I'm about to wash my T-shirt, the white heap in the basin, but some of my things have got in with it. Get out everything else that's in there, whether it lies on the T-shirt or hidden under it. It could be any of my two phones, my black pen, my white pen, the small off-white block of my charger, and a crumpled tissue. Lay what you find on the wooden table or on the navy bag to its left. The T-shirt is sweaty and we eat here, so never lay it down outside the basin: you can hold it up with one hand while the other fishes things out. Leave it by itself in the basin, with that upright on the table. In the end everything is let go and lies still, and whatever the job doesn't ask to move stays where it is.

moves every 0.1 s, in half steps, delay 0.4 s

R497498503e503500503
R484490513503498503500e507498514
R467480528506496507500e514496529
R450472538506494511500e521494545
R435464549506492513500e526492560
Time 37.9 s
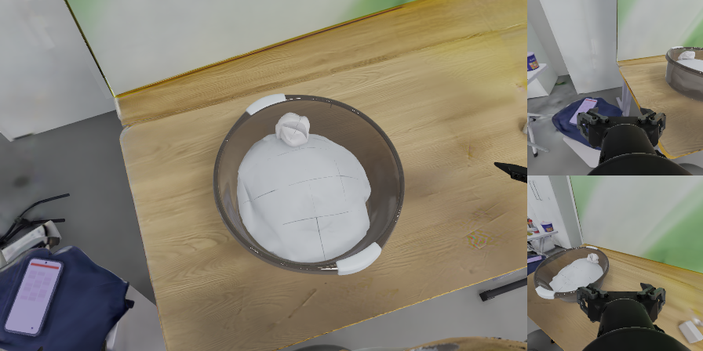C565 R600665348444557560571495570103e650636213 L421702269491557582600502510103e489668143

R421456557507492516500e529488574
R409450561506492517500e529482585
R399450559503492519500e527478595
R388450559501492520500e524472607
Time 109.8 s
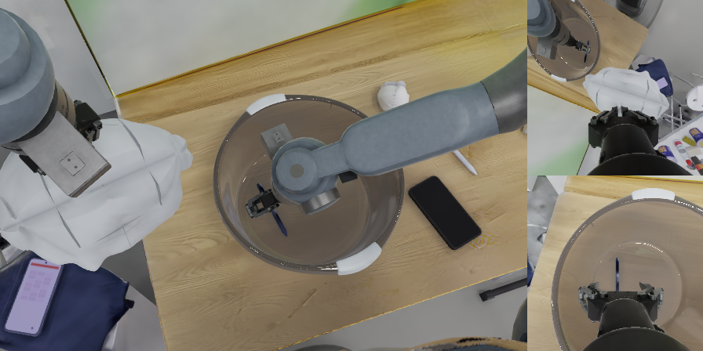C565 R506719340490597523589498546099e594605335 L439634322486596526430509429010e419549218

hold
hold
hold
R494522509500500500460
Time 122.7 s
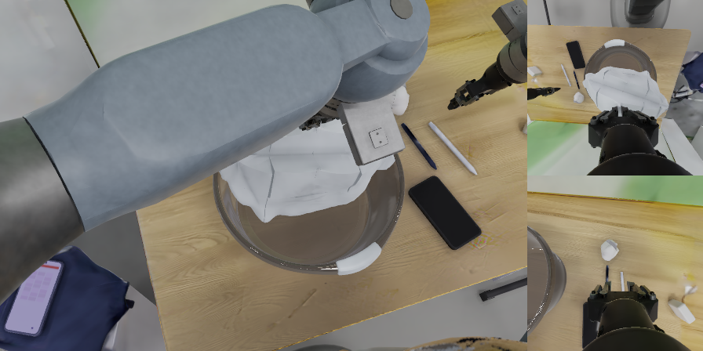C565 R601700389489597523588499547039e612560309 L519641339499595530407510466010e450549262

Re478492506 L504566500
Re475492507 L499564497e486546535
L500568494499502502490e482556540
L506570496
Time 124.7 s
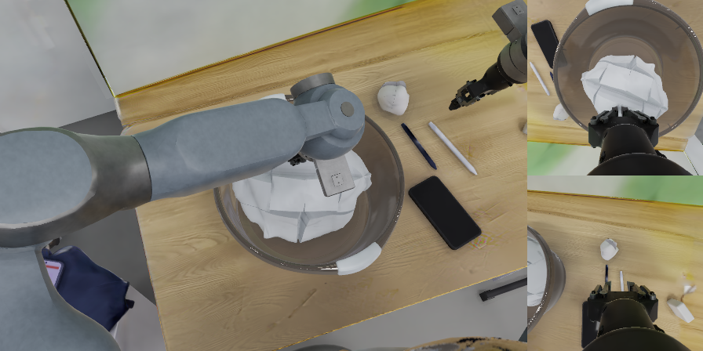C565 R602701388489597523588499547039e605558311 L519694353500595531405510469010e445592289

L497514512e488548504
L498516510
L496510509
L496506509
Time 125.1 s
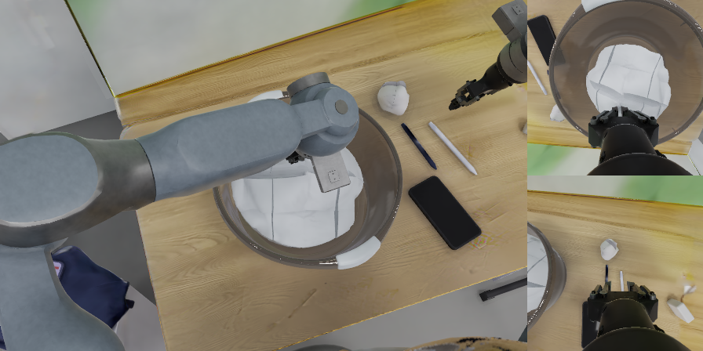C565 R602701388489597523588499547039e604558312 L519698356501595530405511469010e445598290

L499508508e494532500
L499510508e491538501
L498512506
L496506505
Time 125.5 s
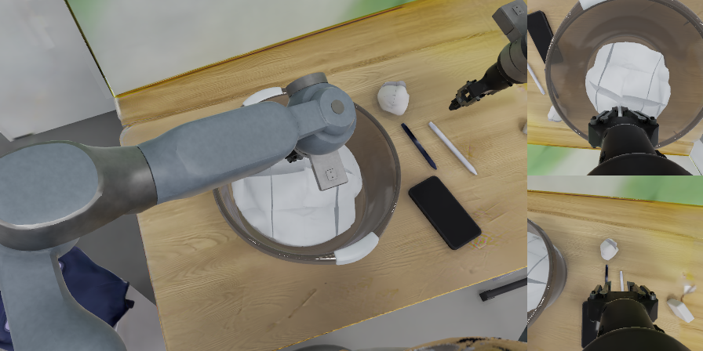C565 R602701388489597523588499547039e603558312 L519700358501595530406511469010e444604291

L496500505
hold
hold
hold
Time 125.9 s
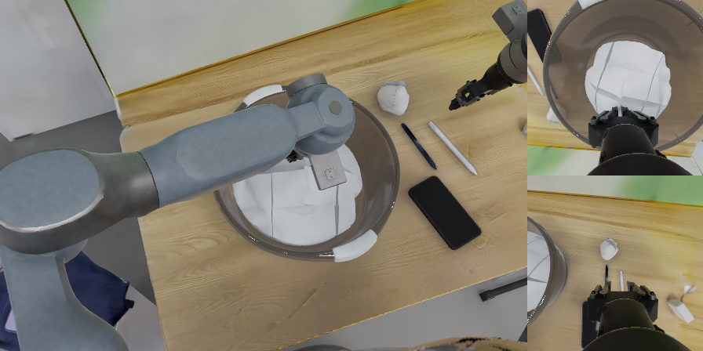C565 R602701388489597523588499547039e603558312 L519702359501595530405511469010e443609291

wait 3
L504504491
L506508481
L507510473
L508512469
L507512471e491522496
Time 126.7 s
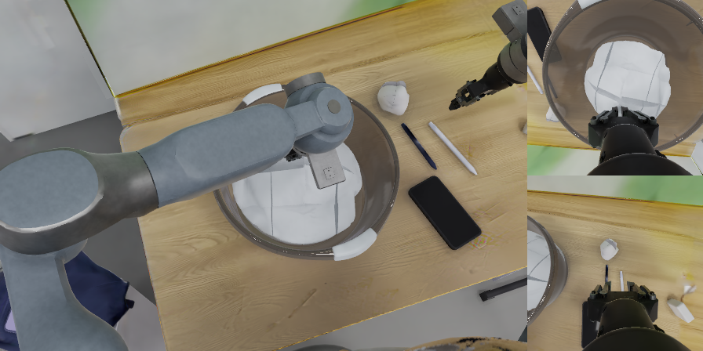C565 R602701388489597523588499547039e603558312 L518702359501595530406511469010e443609291

L506510474e491524496
L509508478500502500490
L508502486
L507504483
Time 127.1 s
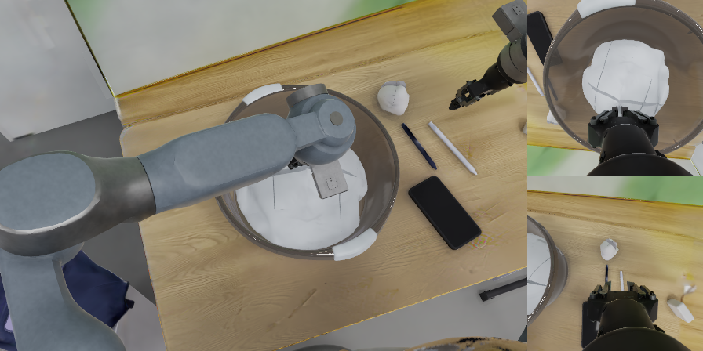C565 R602701388489597523588499547039e603558312 L519704356501595531406511469010e442610291

L505506483
L506508479
L506510479
L505508483
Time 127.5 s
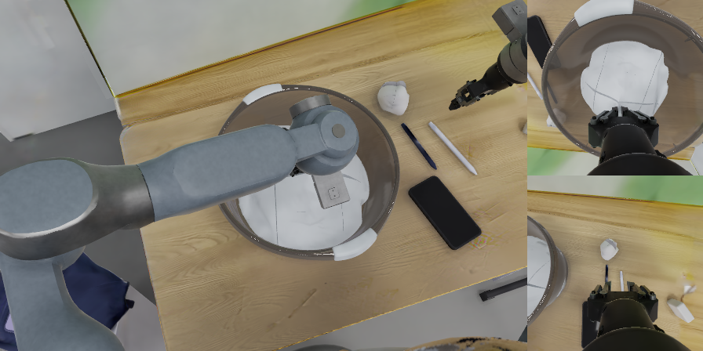C565 R602701388489597523588499547039e603558312 L520704353501595532405511469010e441612290

L503506488
L502504490e496510499
L502504490e498510499
L504502491
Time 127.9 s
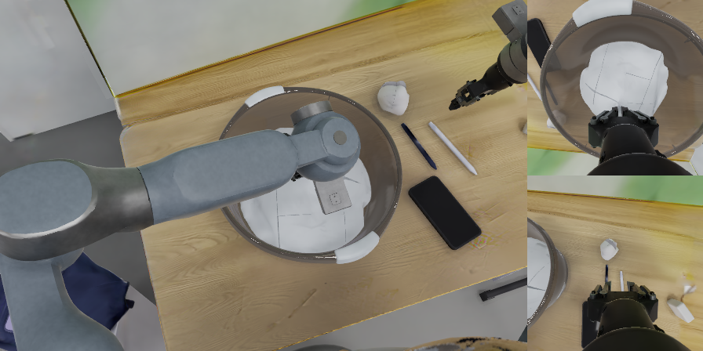C565 R602701388489597523588499547039e603558312 L520705352501595532405511469010e441613290

L504500495
hold
hold
hold
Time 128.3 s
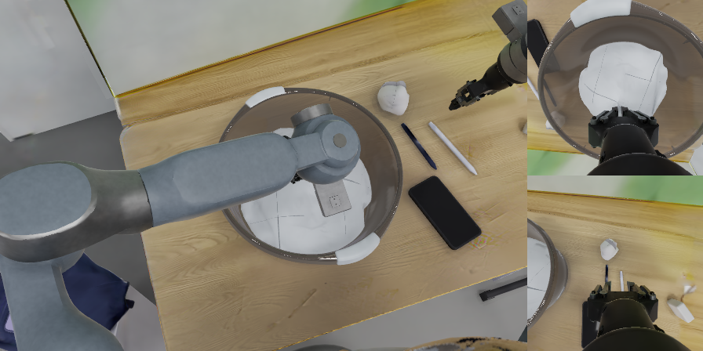C565 R602701388489597523588499547039e603558312 L520706350501595531405511469010e440614290

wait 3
L501502492
L500502485
L499502482
L497502492
L496502494
L495502491498500499490
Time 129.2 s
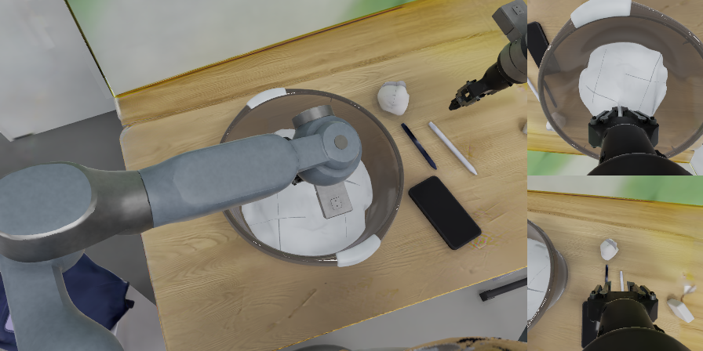C565 R602701388489597523588499547039e603558312 L521706349501595531405511470010e440614290

L494502487
L496504488
L499502491
L497502497
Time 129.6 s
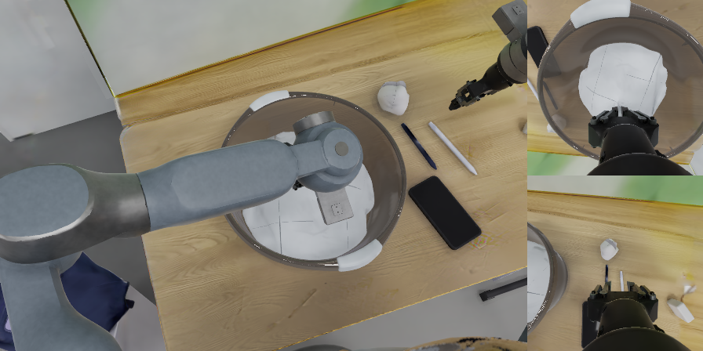C565 R602701388489597523588499547039e603558312 L521706347501595531405511470010e439614290

L496502500
L496502500
L496502500
L496502500
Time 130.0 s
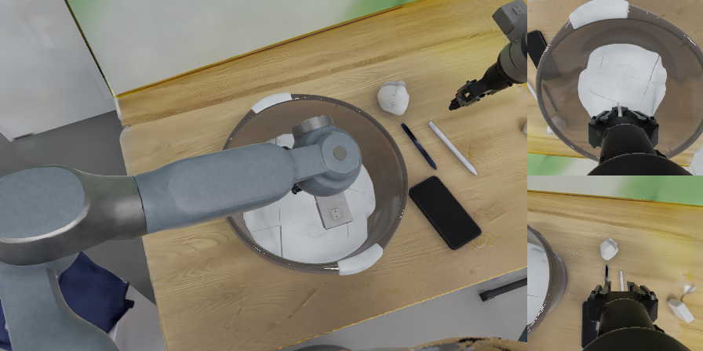C565 R602701388489597523588499547039e603558312 L521706345502595530405511471010e439614289

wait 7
L500496500500500500540
L500492500500500500540
L499488502500500500534
L499484504500500500514
L499462502
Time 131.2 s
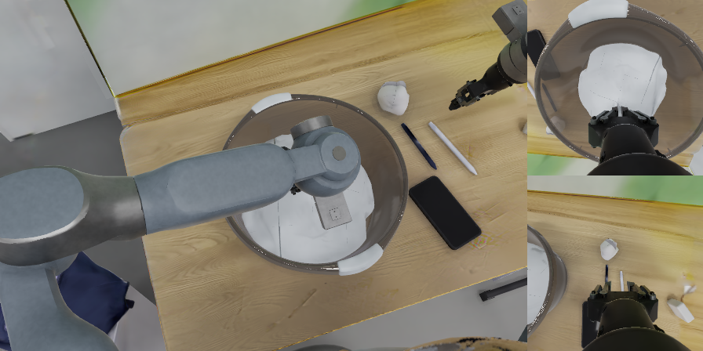C565 R602701388489597523588499547039e603558312 L521706345502595530405511470012e438614289

L497442501
L490418503
L480406501e479432483
L471392501501500498500e472416474
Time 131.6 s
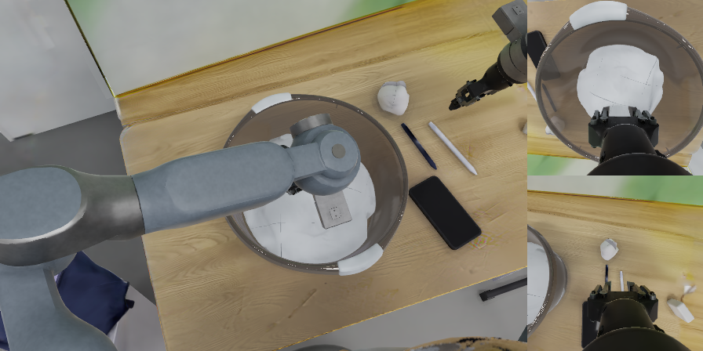C565 R602701388489597523588499547039e603558312 L520705344501596529405510470049e438612289

L464384503
L461382501501500498500
L464384499499500497500
L480428503e488438471
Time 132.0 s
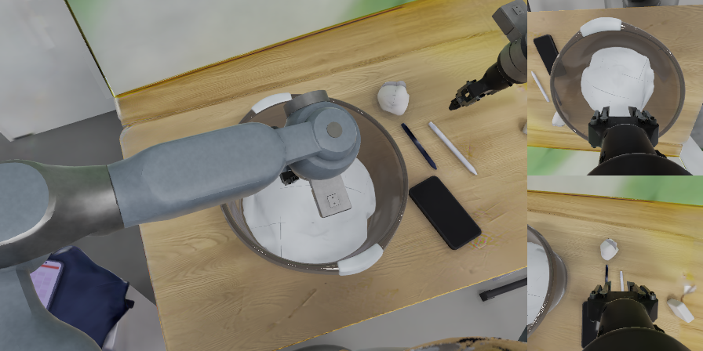C565 R602701388489597523588499547039e603558312 L517689343502596528405511469049e434604286

L495472507e500456485
L497498503
hold
L502496501
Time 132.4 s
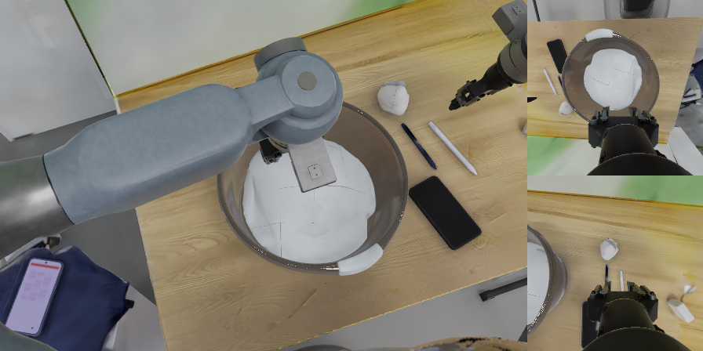C565 R602701388489597523588499547039e603558312 L510668342503596527406512469049e428592280

hold
hold
hold
hold
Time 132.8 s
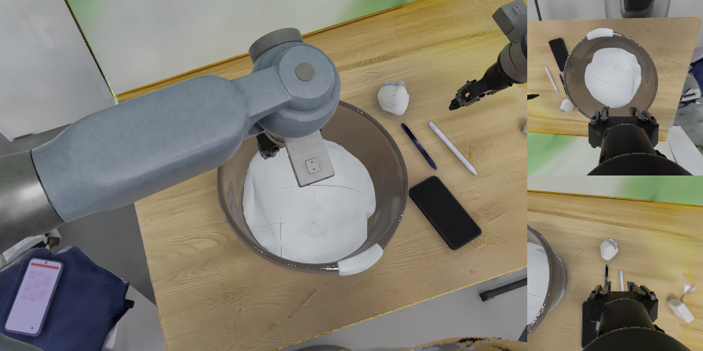C565 R602701388489597523588499547039e603558312 L509667343503596527406512469049e428587278

hold
hold
hold
hold
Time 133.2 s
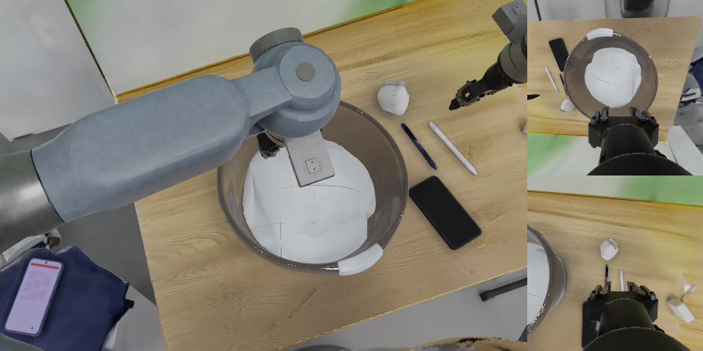C565 R602701388489597523588499547039e603558312 L509666343503596527406512469049e428587278

hold
hold
hold
hold
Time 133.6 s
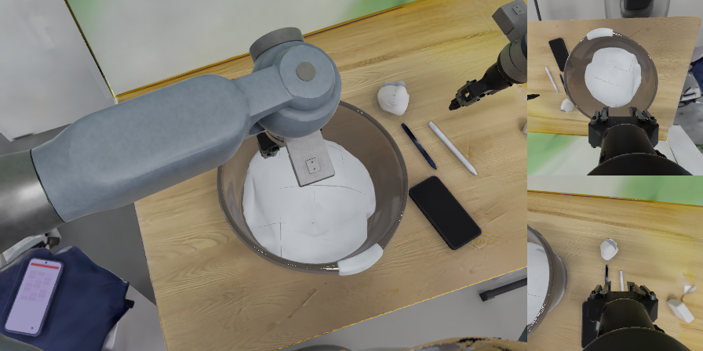C565 R602701388489597523588499547039e603558312 L509666343503596527406512469049e429587278

done
